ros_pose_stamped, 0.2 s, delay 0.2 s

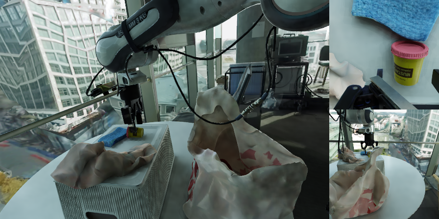R 736 200 199, -3 0 -100, 70 -71 -2, 70. Camera 168 424 470, 80 -50 -34, -56 -82 -11
pose: {position: {x: 0.7364, y: 0.2001, z: 0.1991}, orientation: {x: -0.924, y: -0.381, z: 0.012, w: 0.007}}
gripper: {position: 0.0703}

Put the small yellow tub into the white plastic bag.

pose: {position: {x: 0.7429, y: 0.2036, z: 0.1803}, orientation: {x: -0.924, y: -0.383, z: 0.005, w: 0.000}}
gripper: {position: 0.0699}
